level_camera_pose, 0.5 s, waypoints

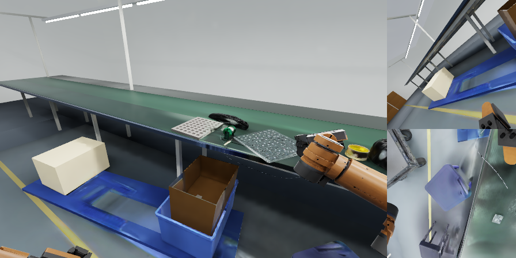R 552 468 697, 6 97 -24, -93 -3 -37, 37, tips -96 -77 145, -96 -113 145, -72 -131 146, -37 -90 43, -19 -109 34. L -498 783 492, -27 38 88, 96 7 26, 151, tips -94 46 167, -183 208 115, -159 232 111, -37 91 42, -18 109 35. Base. Camera 492, 0 40 92, 100 1 0
R638617424506597476407497463037t500500500i500500500m500500500r500500500l500500500 L375696373473538588596507526151t500500500i500500500m500500500r500500500l500500500 B500500500

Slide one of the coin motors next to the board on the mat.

R637617425507597476407497463037t500499499i500500499 Ll500500499
